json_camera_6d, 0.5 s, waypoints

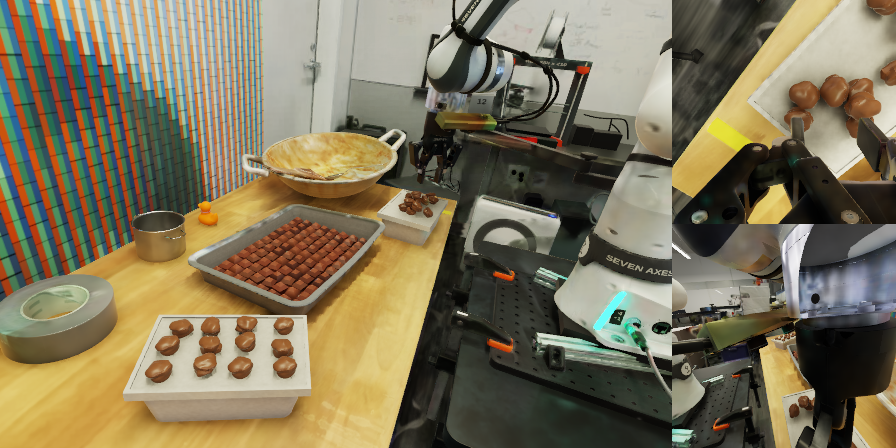R 235 -114 962, -10 90 43, -95 5 -31, 40. Camera 414, 9 -90 -43
{"arm": {"position": [0.235, -0.114, 0.962], "rotation": [0.299, 0.437, -0.848, -0.949, 0.048, -0.310], "gripper": 0.040}}

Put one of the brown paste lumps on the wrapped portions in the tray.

{"arm": {"position": [0.249, -0.111, 0.983], "rotation": [0.166, 0.436, -0.885, -0.982, -0.007, -0.188], "gripper": 0.040}}
